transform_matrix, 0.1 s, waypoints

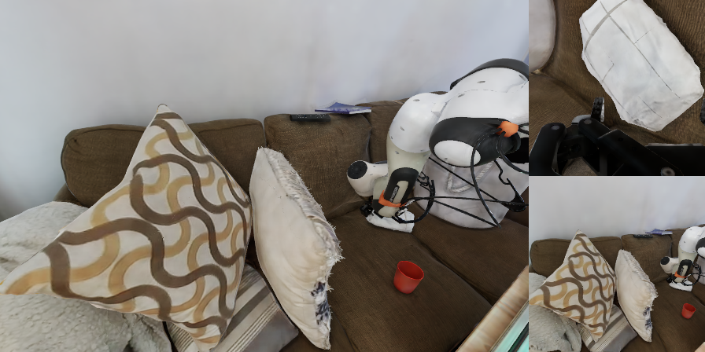R 565 -208 106, -1 -68 -74, -1 74 -68, 88. Camera 138 671 791, 69 -45 -56, -51 -86 6
matrix: -1.000 -0.014 -0.010 0.565 -0.003 0.737 -0.676 -0.208 0.017 -0.676 -0.737 0.106; gripper: 0.088

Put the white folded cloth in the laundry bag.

matrix: -1.000 -0.001 -0.019 0.570 0.012 0.744 -0.668 -0.211 0.014 -0.668 -0.744 0.083; gripper: 0.089
